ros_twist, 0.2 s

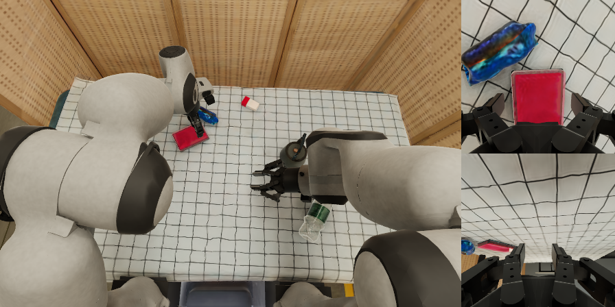R 369 -102 87, 13 80 -59, -99 17 1, 36. L 581 121 48, -14 -8 -99, -86 -48 16, 85. Camera 140 -12 874, 38 0 -93, 3 -100 1

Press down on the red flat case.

right_twist: {linear: {x: 0.000, y: 0.000, z: 0.000}, angular: {x: 0.00, y: 0.00, z: 0.00}}
right_gripper: {position: 0.036}
left_twist: {linear: {x: 0.000, y: 0.005, z: -0.048}, angular: {x: 0.00, y: 0.00, z: 0.00}}
left_gripper: {position: 0.085}
